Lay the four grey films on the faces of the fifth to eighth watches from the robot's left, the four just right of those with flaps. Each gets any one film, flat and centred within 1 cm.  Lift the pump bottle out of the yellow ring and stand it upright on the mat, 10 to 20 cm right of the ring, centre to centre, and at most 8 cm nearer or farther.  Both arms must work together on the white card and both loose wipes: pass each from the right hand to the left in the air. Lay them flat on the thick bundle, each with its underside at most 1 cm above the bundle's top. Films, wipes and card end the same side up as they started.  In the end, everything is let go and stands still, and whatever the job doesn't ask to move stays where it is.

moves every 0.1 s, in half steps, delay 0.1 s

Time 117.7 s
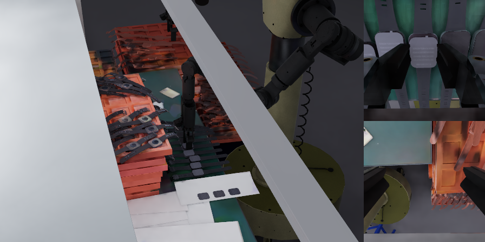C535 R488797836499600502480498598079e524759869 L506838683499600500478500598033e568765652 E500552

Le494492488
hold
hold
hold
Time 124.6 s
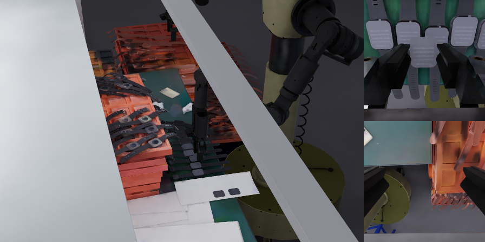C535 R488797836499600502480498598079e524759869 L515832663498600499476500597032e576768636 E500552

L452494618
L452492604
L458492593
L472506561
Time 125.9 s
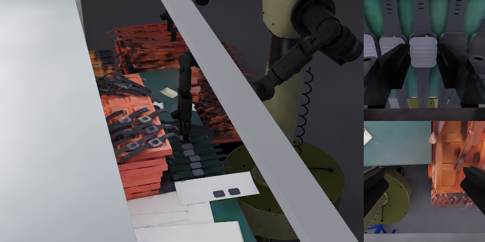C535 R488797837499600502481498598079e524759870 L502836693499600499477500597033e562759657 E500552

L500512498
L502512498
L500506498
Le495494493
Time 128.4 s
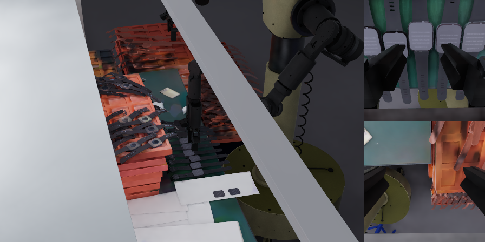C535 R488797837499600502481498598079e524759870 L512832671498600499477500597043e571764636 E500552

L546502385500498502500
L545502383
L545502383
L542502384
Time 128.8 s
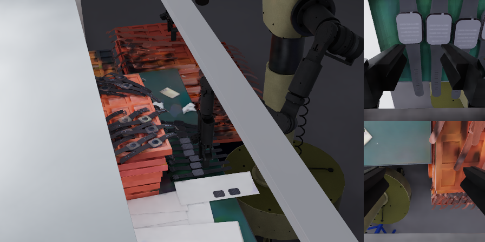C535 R488797837499600502481498598079e524759870 L522832646498600499477500597043e584766618 E500552

L542500384
L541500392500498502500e565492447
L535502409e556494459
L532504423
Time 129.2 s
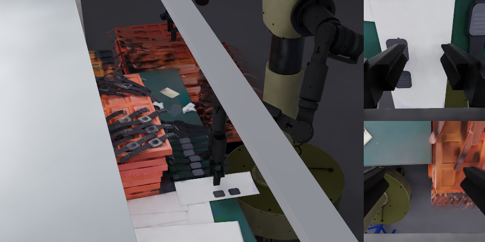C535 R488797837499600502481498598079e524759870 L531832620497600499476500597043e598763605 E500552

L516516458
L505530487
L502528498
L500520500
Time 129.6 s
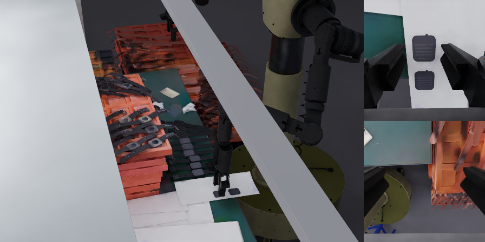C535 R488797836499600502480498598079e524759869 L533836615497600499475500597043e603763602 E500552

L500510500
hold
hold
hold
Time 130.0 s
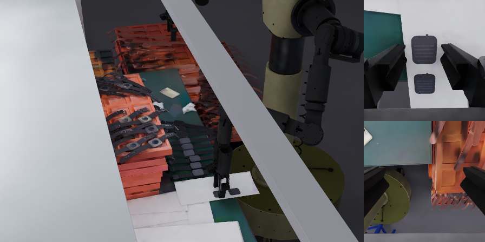C535 R488797836499600502480498598079e524759869 L533838615497600499475500597043e604764602 E500552

L500506500
L500512502
L500514502
L498512500
L500506500
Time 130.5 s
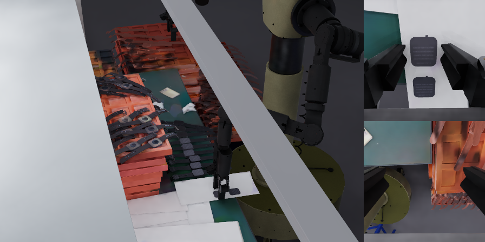C535 R488797836499600502480498598079e524759869 L533840615497600499475500597043e604764602 E500552

hold
hold
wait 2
L500500500498500500495
L500500500498500500495
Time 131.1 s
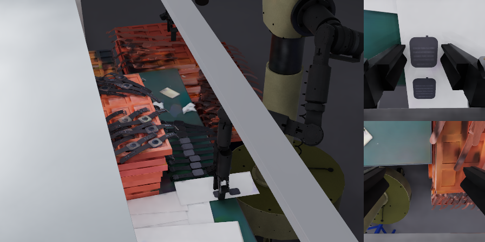C535 R488797836499600502480498598079e524759869 L533841615497600499476500597043e604764603 E500552

L498500500500500502495
L500500500500500500494
L502500502500500500494
L498500500500500500494
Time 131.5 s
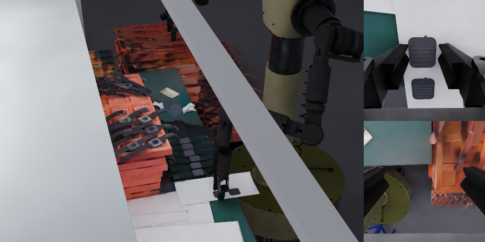C535 R488797836499600502480498598079e524759869 L533841615496600499476500597035e604765603 E500552

L500500498500500500494
L500500500500500500495
L500500502500500500495
L500500500500500500507
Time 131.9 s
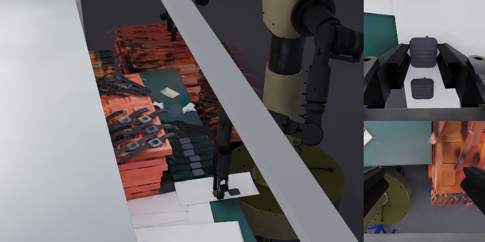C535 R488797836499600502480498598079e524759869 L533840615496600499476500597033e604764603 E500552

hold
hold
hold
L500490500
L500480500
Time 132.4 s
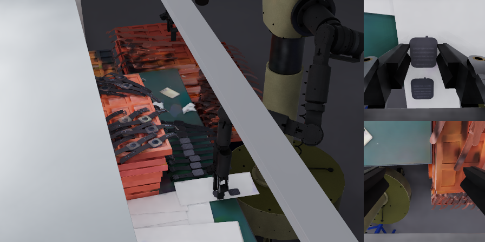C535 R488797836499600502480498598079e524759869 L533840615497600499476500597033e604764603 E500552

L495462511
L491444521
L476464562
L463492600500502498500
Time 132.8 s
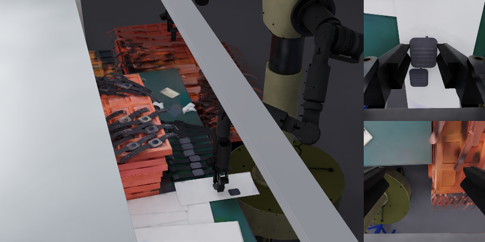C535 R487797836499600502480498598079e524759869 L531832621497600498475501597033e598764605 E500552

L458498613
L457498613
L457498615500504500500
L456498613
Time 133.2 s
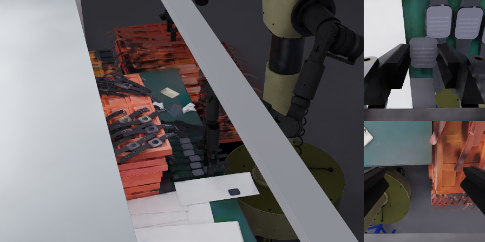C535 R487797836499600502480498598079e523759869 L524832643498600499476500597033e587766617 E500552

L455498615
L455496617502502500500
L456496613
L453494616500502498500e445482598
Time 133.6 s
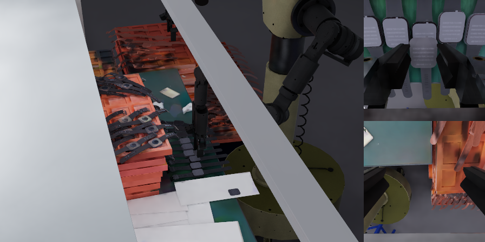C535 R487797836499600502480498598079e523759869 L514832670499600500477500597033e572765637 E500552

L454494612e447472598
L454494612
L460496602
L463494588500502500500
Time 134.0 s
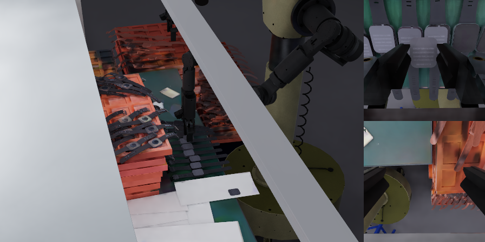C535 R487797836499600502480498598079e524759869 L504831693500600500478500598033e563759655 E500552

L473506562
L486518536
L494522515e493488505
L499518506e495494495
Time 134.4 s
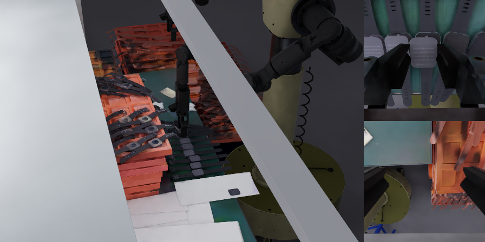C535 R488797836499600502480498598079e524759869 L500834702500600499479500598033e559754664 E500552

L500510500
hold
hold
hold
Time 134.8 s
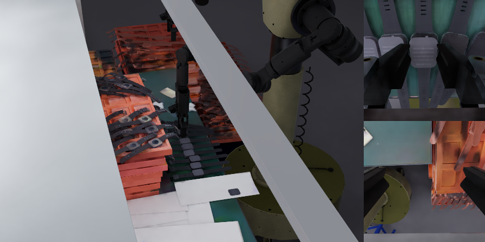C535 R488797836499600502480498598079e524759869 L500835703500600500479500598033e558753664 E500552

L500504500
L500510500
L500512500
L500510502
L500506502
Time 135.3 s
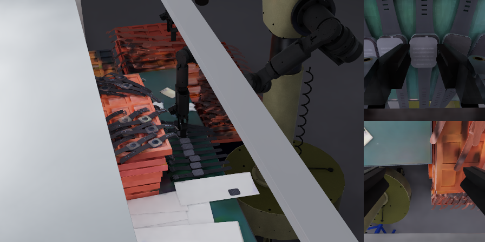C535 R488797836499600502480498598079e524759869 L500837702500600499478500598033e559753664 E500552

hold
hold
hold
L500500500500502500514
L500500500500500500512
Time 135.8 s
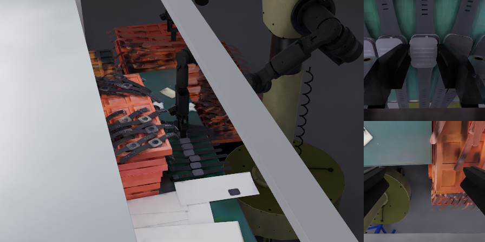C535 R488797836499600502480498598079e524759869 L500838702500600499479500598035e559754664 E500552

L500500500500500500509
hold
hold
hold
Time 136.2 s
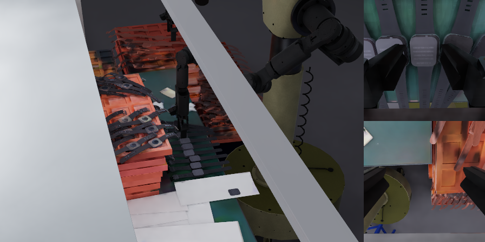C535 R488797836499600502480498598079e524759869 L500838702500600499479500598043e559754663 E500552

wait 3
L500486500
L500472500
L518474465
L538480433
L551490409500498500500
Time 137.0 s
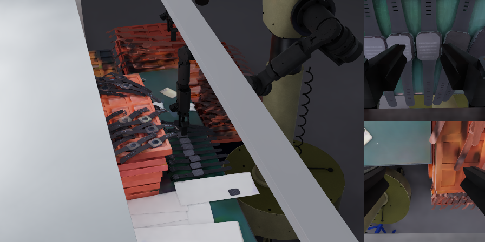C535 R488797837499600502481498598079e524759870 L502832699499600499480500598043e560755658 E500552

L559500394
L561502393
L562504389500498502500
L561502391e572534418
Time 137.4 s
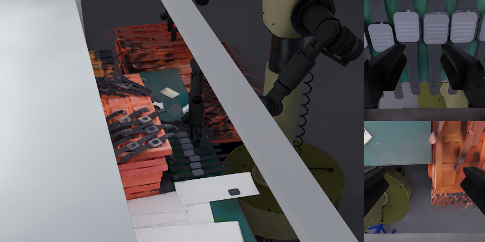C535 R488797837499600502481498598079e524759870 L516832674498600500478500598043e572765636 E500552

L564504387e573526422
L563504393498498500500
L560500390
L562502389500498500500
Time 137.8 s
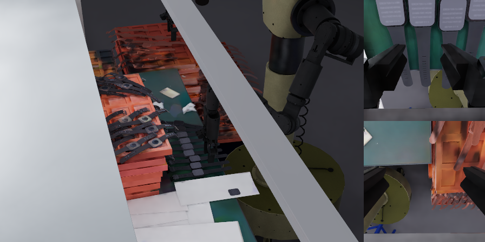C535 R488797837499600502481498598079e524759870 L527832654497600499478500598043e586769621 E500552

L563502391
L560502397500498500500
L557502400
L550506415498498500500
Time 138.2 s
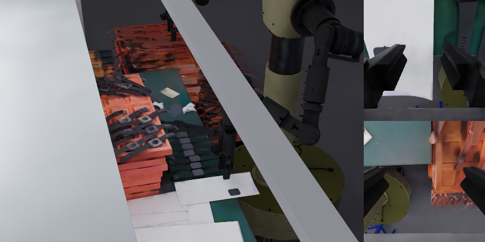C535 R488797837499600502481498598079e524759870 L542832628497600499477500597043e605766604 E500552

L541506429
L523518462
L508532490e523516509
L502530500e513518513
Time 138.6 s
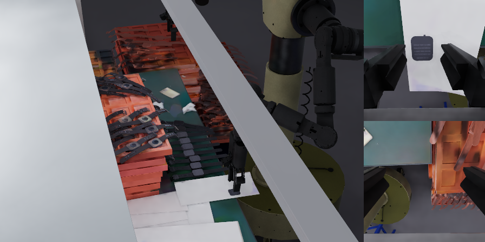C535 R488797836499600502480498598079e524759869 L547835619497600499476500597043e614764599 E500552

L500520500
L500510500
hold
hold
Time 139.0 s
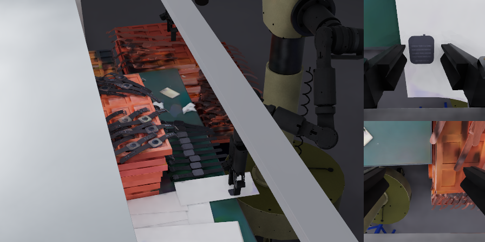C535 R488797836499600502480498598079e524759869 L547838619497600499476500597043e616766600 E500552

hold
L500506498
L501512496500498502500
L501512496
L501512496
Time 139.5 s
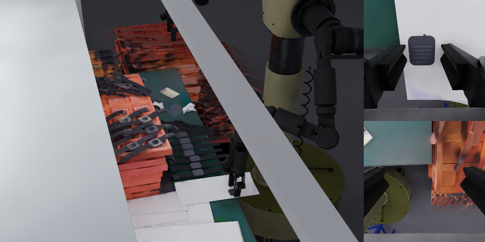C535 R488797836499600502480498598079e524759869 L547840619497600499476500597043e616767601 E500552

L500506498
hold
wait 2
L500500500500500500495
L500500500500500500495
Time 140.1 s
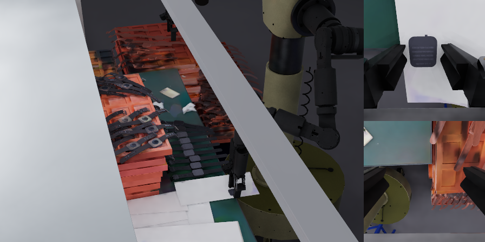C535 R488797836499600502480498598079e524759869 L547841618496600499475500597043e617767601 E500552

L500500500500500500495
L500500500500500500494
L500500500500500500494
L500500500500500500494
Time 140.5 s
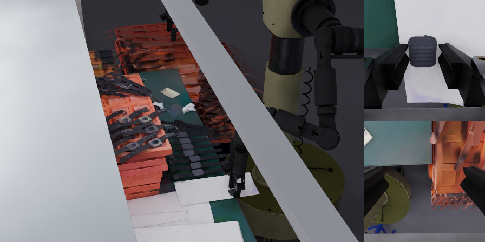C535 R488797836499600502480498598079e524759869 L547841618496600499476500597035e617767601 E500552

L500500500500500500494
L500500500500500500495
L500500500500500500495
L500500500500500500507
